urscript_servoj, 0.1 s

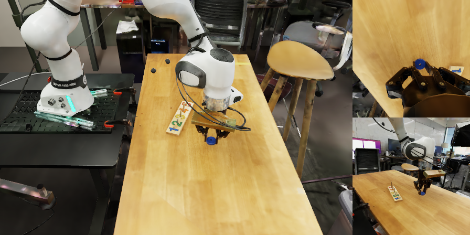R joints -6 33 -11 -119 14 152 -103, 554 -187 46, 1 -1 -100, -96 27 -1, 38. Camera 438 -849 731, -2 75 -66, 100 3 1
servoj([-0.1130, 0.5757, -0.1948, -2.0773, 0.2515, 2.6535, -1.7995])
rq_move(146)

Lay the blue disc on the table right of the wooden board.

servoj([-0.1330, 0.6812, -0.1755, -1.9616, 0.2595, 2.6277, -1.8037])
rq_move(255)
